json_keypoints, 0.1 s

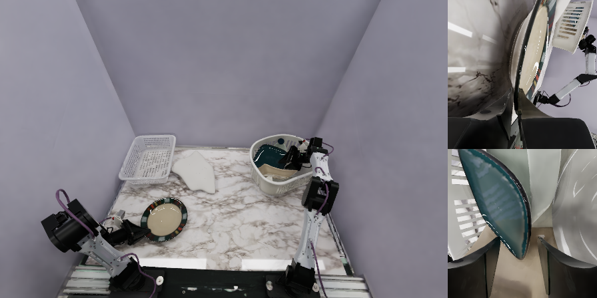R 561 -364 110, 54 52 -66, -7 -76 -65, 58. L 190 327 27, 66 -64 -41, 28 -30 91, 9. Camera -127 -23 902, 71 1 -71, 3 -100 2
{"right": {"points": [496.1, -426.0, 189.5, 563.8, -334.6, 135.0, 558.1, -393.4, 84.6]}, "left": {"points": [111.3, 403.1, 75.7, 194.0, 322.5, 40.0, 185.9, 331.0, 13.7]}}

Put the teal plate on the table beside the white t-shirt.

{"right": {"points": [497.9, -422.2, 174.2, 564.3, -331.1, 117.4, 556.1, -390.5, 66.8]}, "left": {"points": [111.3, 403.0, 75.7, 192.7, 323.7, 36.0, 187.1, 329.6, 17.7]}}
